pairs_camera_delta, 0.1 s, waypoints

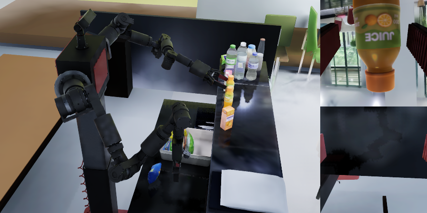R 76 304 1565, 1 82 57, -14 56 -81, 86. L 372 -127 1944, 85 49 -16, 45 -55 70, 63. Camera 1513, 0 -83 -56

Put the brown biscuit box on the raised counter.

R: position x=+0 y=+0 z=+0 rotation rx=+0.0 ry=-0.1 rz=+0.0 | L: position x=-9 y=-6 z=+2 rotation rx=+0.4 ry=-0.6 rz=+0.0 grip=+1
